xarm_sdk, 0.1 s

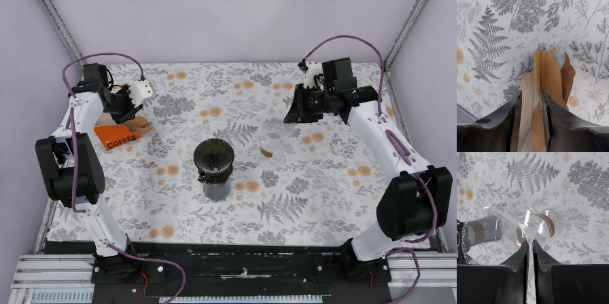R 368 -142 205, 46 56 -69, 36 -83 -43, 5. L 460 336 114, 48 -37 -79, -84 -44 -31, 22. Camera -160 11 953, 49 2 -87, 0 -100 -2
right.set_servo_cartesian([368.4, -142.2, 205.0, -147.8, -35.4, 3.2])
right.set_gripper_position(48)
left.set_servo_cartesian([459.6, 335.8, 114.1, -158.9, -31.7, -73.8])
left.set_gripper_position(214)

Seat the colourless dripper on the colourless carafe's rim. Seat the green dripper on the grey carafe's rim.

right.set_servo_cartesian([368.9, -142.3, 202.8, -147.8, -36.0, 3.3])
right.set_gripper_position(0)
left.set_servo_cartesian([463.0, 332.2, 97.6, -159.4, -31.3, -72.8])
left.set_gripper_position(206)
